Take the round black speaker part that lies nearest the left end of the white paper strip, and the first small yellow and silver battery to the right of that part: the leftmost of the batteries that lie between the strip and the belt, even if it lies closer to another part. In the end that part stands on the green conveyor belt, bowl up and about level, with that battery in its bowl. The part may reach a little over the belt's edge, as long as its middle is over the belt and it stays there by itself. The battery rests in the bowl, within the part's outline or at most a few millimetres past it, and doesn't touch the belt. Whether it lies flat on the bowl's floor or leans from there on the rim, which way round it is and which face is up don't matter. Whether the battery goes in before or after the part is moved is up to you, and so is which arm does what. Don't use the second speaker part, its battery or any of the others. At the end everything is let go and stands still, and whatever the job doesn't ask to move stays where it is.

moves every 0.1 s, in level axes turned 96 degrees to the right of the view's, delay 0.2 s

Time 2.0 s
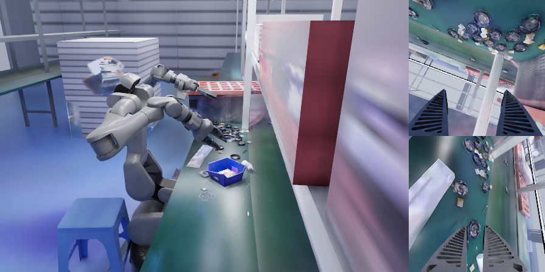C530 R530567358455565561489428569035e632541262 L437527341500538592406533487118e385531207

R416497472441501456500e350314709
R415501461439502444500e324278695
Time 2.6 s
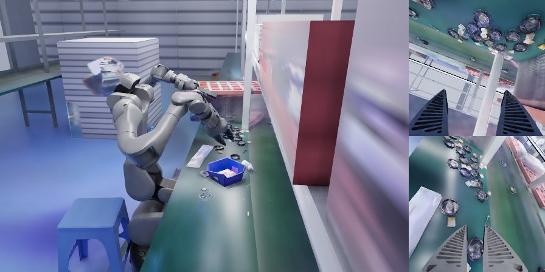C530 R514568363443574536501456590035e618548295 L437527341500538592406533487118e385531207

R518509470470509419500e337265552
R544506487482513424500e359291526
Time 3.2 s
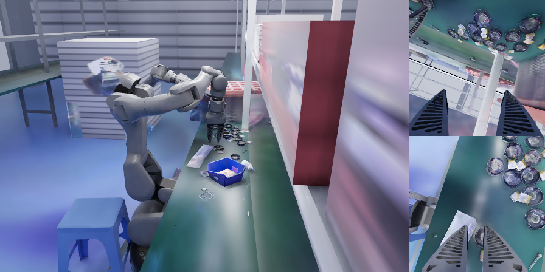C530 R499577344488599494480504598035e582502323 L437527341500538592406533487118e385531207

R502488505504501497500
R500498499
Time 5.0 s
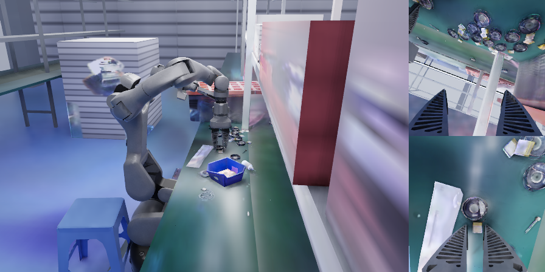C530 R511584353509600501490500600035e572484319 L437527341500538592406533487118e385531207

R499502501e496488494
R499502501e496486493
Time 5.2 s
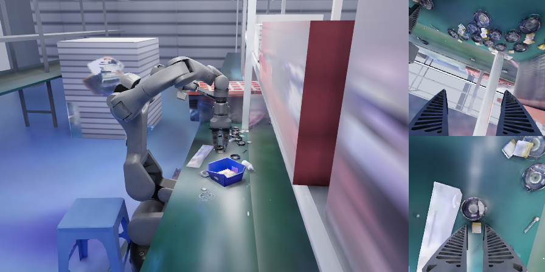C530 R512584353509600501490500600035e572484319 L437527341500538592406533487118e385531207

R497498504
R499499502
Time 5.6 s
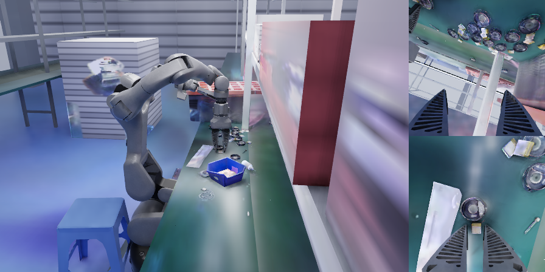C530 R511584353509600501490500600035e571481317 L437527341500538592406533487118e385531207

hold
R500500500500501500495
R500500500500501500495
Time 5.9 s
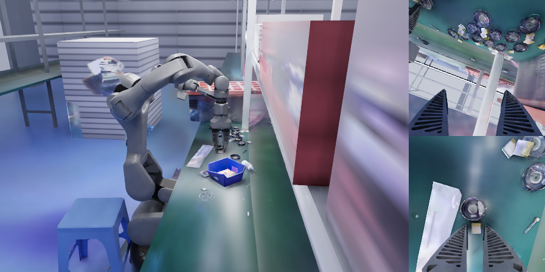C530 R511584353509600501490500600035e571481317 L437527341500538592406533487118e385531207

R500500501500500500492
R500500500500500500492
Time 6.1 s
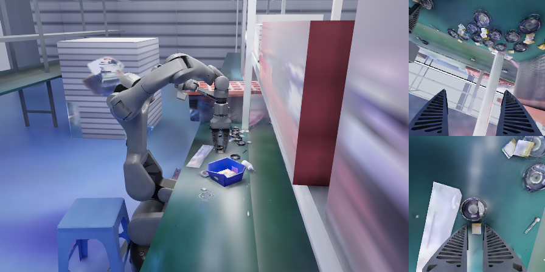C530 R511584353509600501491500600032e571481317 L437527341500538592406533487118e385531207

R500500500500500500492
R500500500500500500492
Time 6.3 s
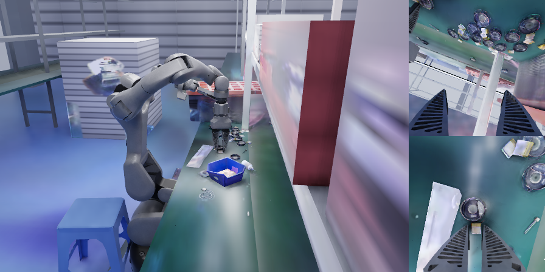C530 R511584353509600501491500600026e571481317 L437527341500538592406533487118e385531207

R500500500500500500492
R500500500500500500492
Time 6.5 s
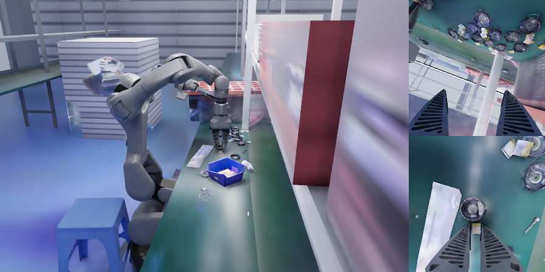C530 R511584353509600501491500600020e571481317 L437527341500538592406533487118e385531207

R500500500500500500495
R500500500500500500495
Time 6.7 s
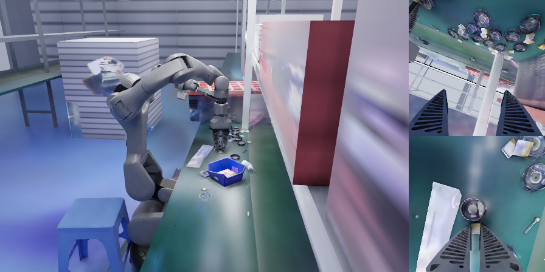C530 R511584353509600501491500600018e571481317 L437527341500538592406533487118e385531207

R499494500500497500506
R499488500500495500500
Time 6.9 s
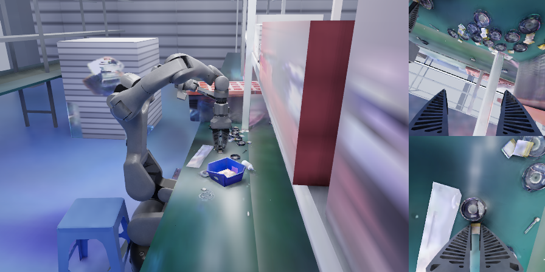C530 R511584353509600501491500600018e571481317 L437527341500538592406533487118e385531207

R497486500501486500500
R495487500501479500500
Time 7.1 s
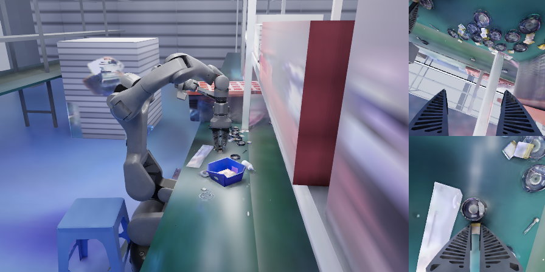C530 R511582353509600501487500599018e571479316 L437527341500538592406533487118e385531207

R494489499500474500500
R494491499500471500500
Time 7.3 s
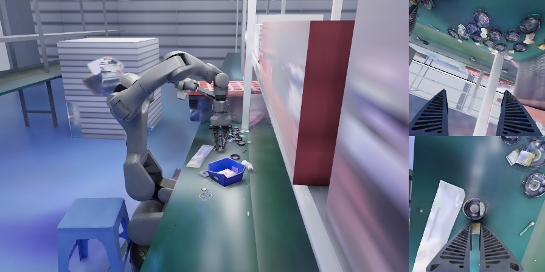C530 R510580353509600503473499596018e572477315 L437527341500538592406533487118e385531207

R493494498499470500500
R493496498499471500500e508493493
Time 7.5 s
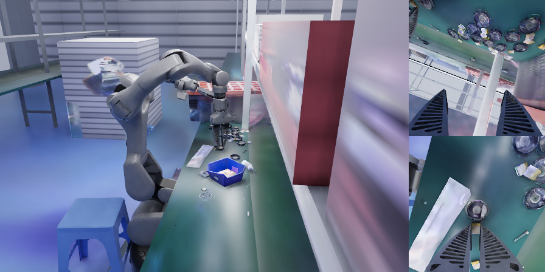C530 R509579353508600505459499591018e573476314 L437527341500538592406533487118e385531207

R494498498499471500500e508493494
R492496499500470501500
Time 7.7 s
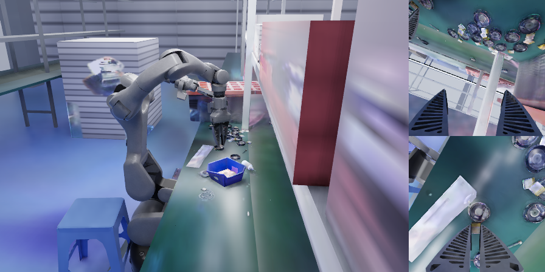C530 R508578352507600506437500578018e576475313 L437527341500538592406533487118e385531207

R493499498500470500500
R494501496500470500500
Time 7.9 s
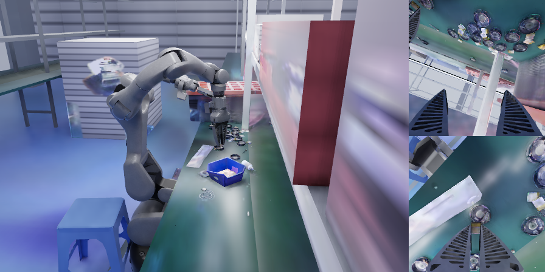C530 R506577353506600507425500566018e576475312 L437527341500538592406533487118e385531207

R493503496499470500500e504502500
R493504496499471500500e501501501
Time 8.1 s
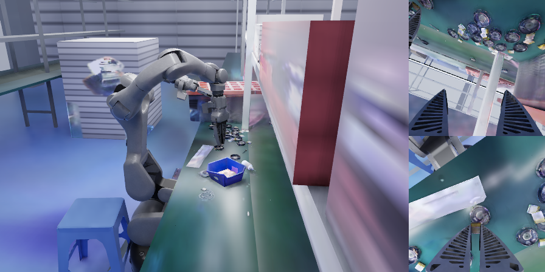C530 R505577353504599510410499544018e578476313 L437527341500538592406533487118e385531207

R493503499500474500500
R494504498499477500500
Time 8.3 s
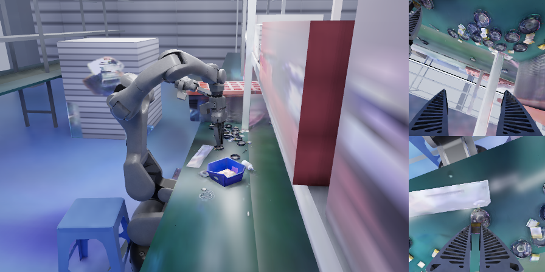C530 R504578352503600509405500530018e579476313 L437527341500538592406533487118e385531207

R494504498499483501500
R496505499499488501500e495494497
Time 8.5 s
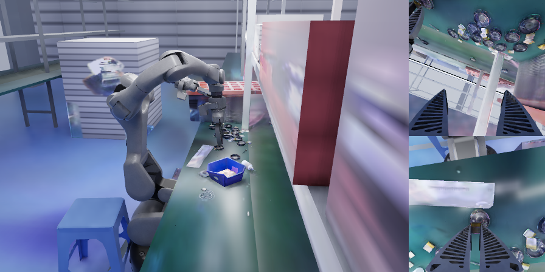C530 R503578352502600510401500512018e579477314 L437527341500538592406533487118e385531207

R497504499500492501500e493488494
R497500499501494500500
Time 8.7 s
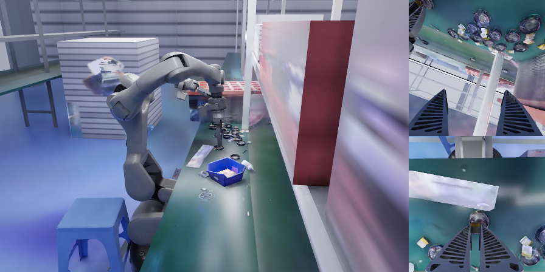C530 R503579352500600509400500502018e578478314 L437527341500538592406533487118e385531207

R498501500500496500500
R500503500500497500500
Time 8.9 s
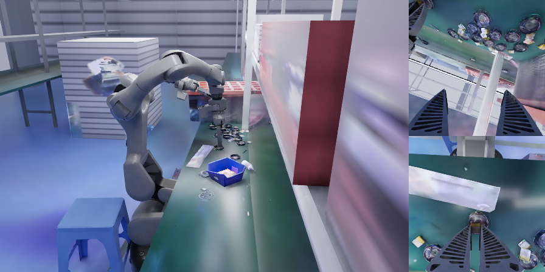C530 R502580352499600509400499497018e577476313 L437527341500538592406533487118e385531207

R499504500e493490495
R500504498e492488494
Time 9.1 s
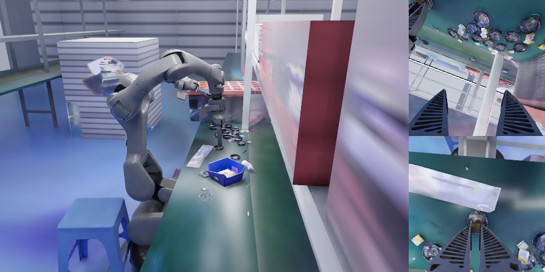C530 R502580352499600509400499494018e577476313 L437527341500538592406533487118e385531207

R498499499
R499499498
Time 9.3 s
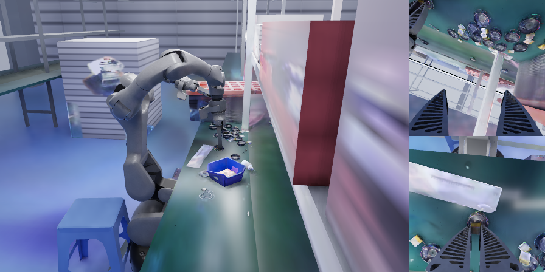C530 R502581352499600509400499494018e576475313 L437527341500538592406533487118e385531207

R499500498
R499500498
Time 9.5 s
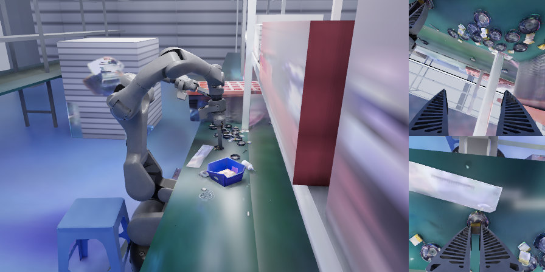C530 R502581352499600510400500493018e575474312 L437527341500538592406533487118e385531207

R499500498
hold
hold
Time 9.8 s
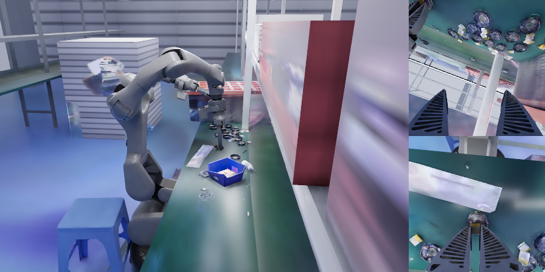C530 R502581352499600510400500493018e575473312 L437527341500538592406533487118e385531207

hold
hold
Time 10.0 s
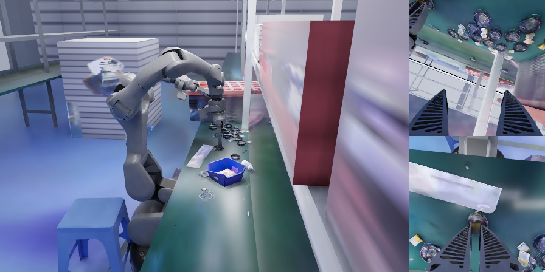C530 R502581352499600509400499493018e575473312 L437527341500538592406533487118e385531207

R500500500500499500540
R500499500500499500540
R499498500501500500534
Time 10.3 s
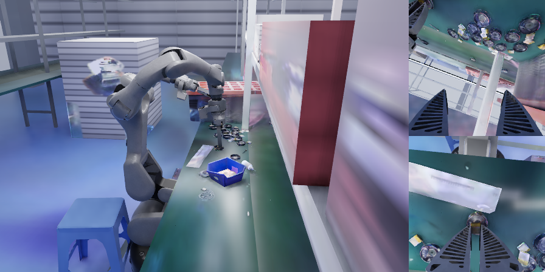C530 R502581351499600509400499493033e575473312 L437527341500538592406533487118e385531207

R499498499502500500515
R498499499505500500507e498484488
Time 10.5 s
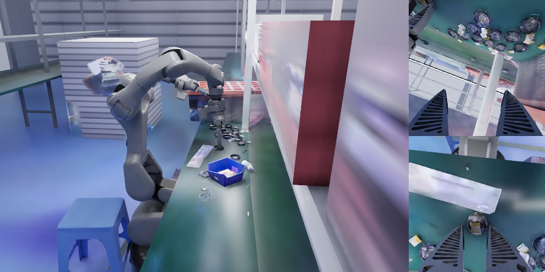C530 R502581351499600509400499493060e575473311 L437527341500538592406533487118e385531207

R499499500509500501500e500480484
R501499501515500500500
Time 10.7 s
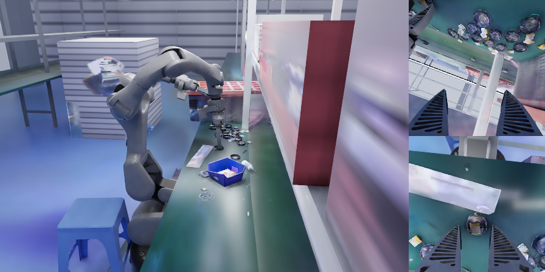C530 R501581351498599511400499493066e575471310 L437527341500538592406533487118e385531207

R501499501519500501500
R501499501517500501500
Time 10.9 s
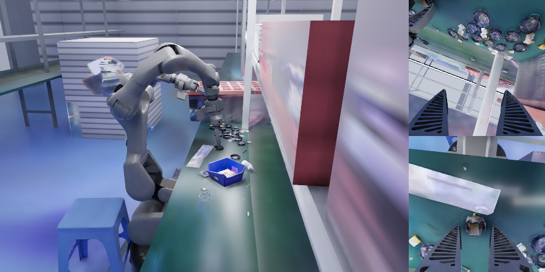C530 R501582351498598518400499493066e575467307 L437527341500538592406533487118e385531207

R502500501513500501500
R501501502509499500500e501495495
